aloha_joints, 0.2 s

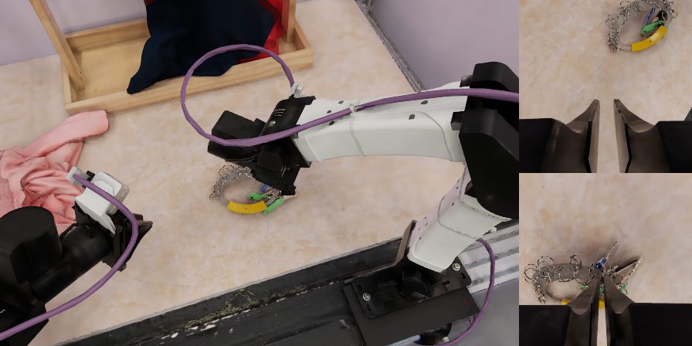R joints 48 88 56 -49 38 88, 248 -140 81, 53 -30 -79, -64 -75 -14, 6. L joints -38 42 17 3 13 5, 200 107 129, 58 -73 -37, -78 -62 0, 16. Camera -118 3 724, 50 -15 -85, -30 -95 -1
[-0.668, 0.734, 0.293, 0.054, 0.218, 0.091, 0.18, 0.844, 1.529, 0.977, -0.855, 0.657, 1.542, 0.06]

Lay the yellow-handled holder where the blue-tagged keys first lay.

[-0.668, 0.733, 0.293, 0.054, 0.218, 0.091, 0.18, 0.768, 1.431, 0.868, -0.762, 0.813, 1.399, 0.00]
